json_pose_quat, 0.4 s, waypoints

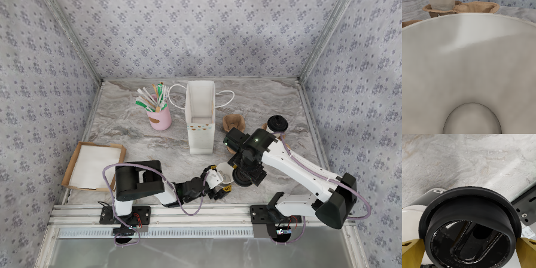R 121 -169 153, -1 -1 -100, -67 -74 1, 77. L 139 -99 49, 47 -82 -32, -87 -48 -4, 76. Camera -166 -11 952, 50 1 -87, 0 -100 -1
{"right": {"position": [0.121, -0.169, 0.153], "rotation": [0.005, 0.933, -0.359, -0.005], "gripper": 0.077}, "left": {"position": [0.139, -0.099, 0.049], "rotation": [0.283, 0.694, -0.422, 0.510], "gripper": 0.076}}

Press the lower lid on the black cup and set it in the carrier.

{"right": {"position": [0.117, -0.156, 0.156], "rotation": [0.008, 0.928, -0.372, 0.000], "gripper": 0.072}, "left": {"position": [0.145, -0.107, 0.061], "rotation": [0.301, 0.689, -0.395, 0.528], "gripper": 0.075}}
